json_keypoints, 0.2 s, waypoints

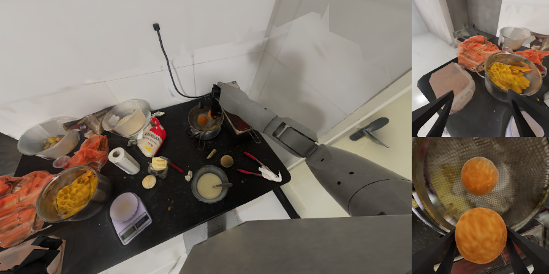R 739 -231 166, 16 1 -99, 94 -32 14, 73. L 292 588 285, 64 64 -42, 71 -71 0, 89. Base. Head -20 58. Camera 178 36 834, 51 -19 -84, -34 -94 0
{"right": {"points": [720.2, -232.9, 285.0, 695.4, -216.7, 159.8, 782.2, -246.1, 173.1]}, "left": {"points": [214.9, 511.0, 335.5, 330.7, 549.4, 285.5, 253.6, 626.6, 285.3]}, "base": [0.0, 0.0, 0.000], "head": [-0.348, 1.005]}

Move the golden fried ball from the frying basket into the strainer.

{"right": {"points": [720.0, -233.6, 277.0, 695.6, -217.9, 152.0, 780.5, -247.1, 164.7]}, "left": {"points": [215.0, 511.0, 335.4, 330.7, 549.4, 285.3, 253.5, 626.6, 285.0]}, "head": [-0.348, 1.006]}
